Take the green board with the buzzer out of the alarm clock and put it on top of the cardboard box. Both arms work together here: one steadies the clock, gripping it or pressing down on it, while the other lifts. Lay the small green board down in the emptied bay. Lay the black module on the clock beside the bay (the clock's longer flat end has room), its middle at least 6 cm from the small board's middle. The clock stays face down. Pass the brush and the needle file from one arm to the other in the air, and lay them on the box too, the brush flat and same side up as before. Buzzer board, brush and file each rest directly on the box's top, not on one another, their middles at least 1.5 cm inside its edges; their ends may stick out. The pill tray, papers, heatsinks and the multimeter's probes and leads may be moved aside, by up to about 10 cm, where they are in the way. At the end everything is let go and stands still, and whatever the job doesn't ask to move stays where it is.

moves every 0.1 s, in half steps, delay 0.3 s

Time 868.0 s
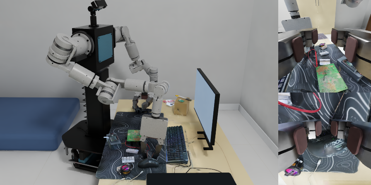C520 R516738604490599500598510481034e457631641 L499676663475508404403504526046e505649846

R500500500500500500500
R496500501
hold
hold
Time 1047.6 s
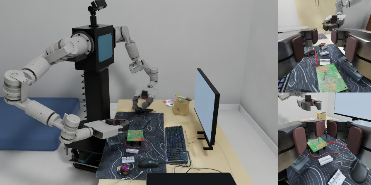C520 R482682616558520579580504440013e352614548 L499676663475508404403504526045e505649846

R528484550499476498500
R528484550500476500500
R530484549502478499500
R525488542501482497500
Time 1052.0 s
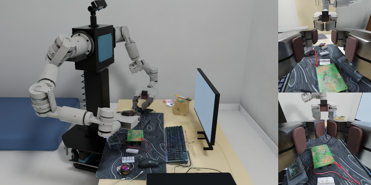C520 R492676637529519594595503469013e384629549 L499676663475508404403504526045e505649846

hold
hold
hold
hold
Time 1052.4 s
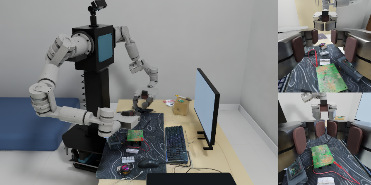C520 R492676637529519594595503469013e384629549 L499676663475508404403504526045e505649846

hold
hold
hold
hold
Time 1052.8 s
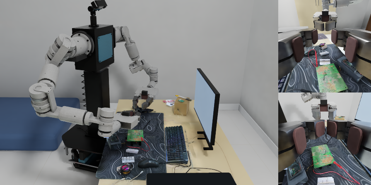C520 R492676637529519594595503469013e384629549 L499676663475508404403504526046e505649846

hold
hold
hold
hold
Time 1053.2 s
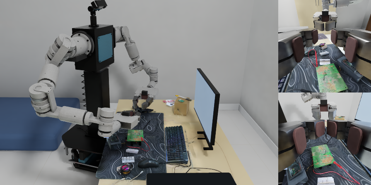C520 R492676637529519594595503469013e384629549 L499676663475508404403504526045e505649846

hold
hold
hold
hold
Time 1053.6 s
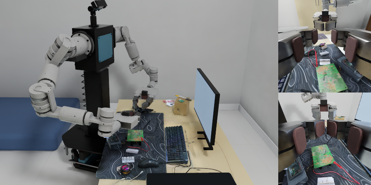C520 R492676637529519594595503469013e384629549 L499676663475508404403504526046e505649846

hold
hold
hold
hold
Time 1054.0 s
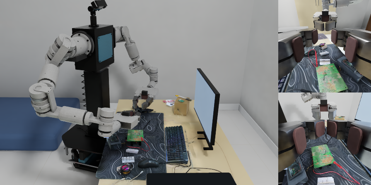C520 R492676637529519594595503469013e384629549 L499676663475508404403504526045e505649846

hold
hold
hold
hold
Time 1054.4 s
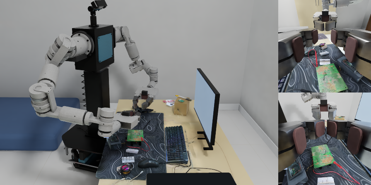C520 R492676637529519594595503469013e384629549 L499676663475508404403504526045e505649846

hold
hold
hold
hold
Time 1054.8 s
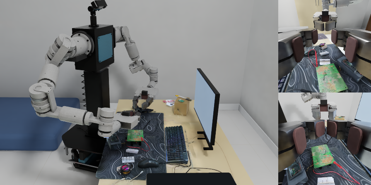C520 R492676637529519594595503469013e384629549 L499676663475508404403504526045e505649846

hold
hold
hold
hold
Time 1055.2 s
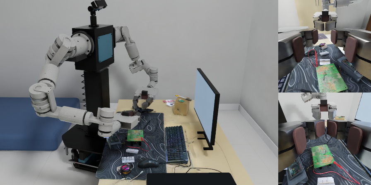C520 R492676637529519594595503469013e384629549 L499676663475508404403504526045e505649846

hold
hold
hold
hold
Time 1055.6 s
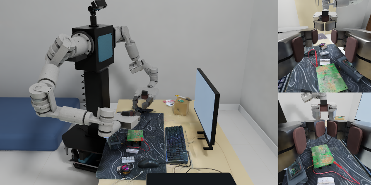C520 R492676637529519594595503469013e384629549 L499676663475508404403504526045e505649846

hold
hold
hold
hold
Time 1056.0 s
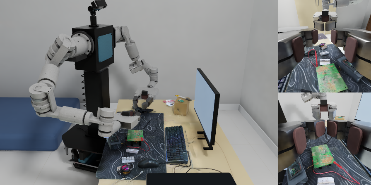C520 R492676637529519594595503469013e384629549 L499676663475508404403504526045e505649846

hold
hold
hold
hold
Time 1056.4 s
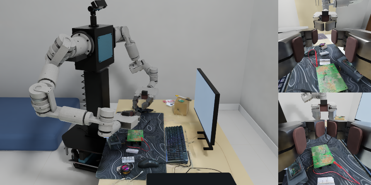C520 R492676637529519594595503469013e384629549 L499676663475508404403504526046e505649846

L495502487504502501493
L491502474506502500494
L489500462508502497500
L486502454508502499495e537482461
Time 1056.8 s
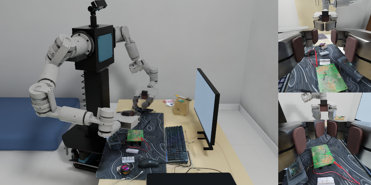C520 R492676637529519594595503469013e384629549 L499676663474509404404503526038e506649845

L487498456506502498500e520494461
L487496462503502497505
L488498466501500497495
L491498467e488518470
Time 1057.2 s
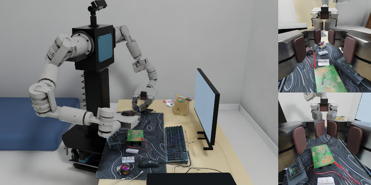C520 R492676637529519594595503469013e384629549 L496677655473514405404502527032e514645839

L489498468e473528471
L491498467
L492498471498500501496
L491498474500500500494e476522474
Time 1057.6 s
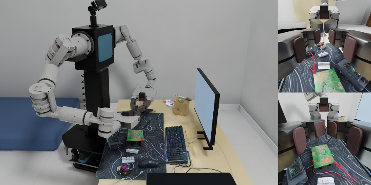C520 R492676637529519594595503469013e384629549 L494677648473516405404503528031e514646833

L497498484e480518484
L499498496
hold
hold
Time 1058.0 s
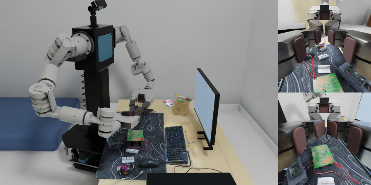C520 R492676637529519594595503469013e384629549 L493677642473516405404503527027e511650828

hold
hold
hold
hold
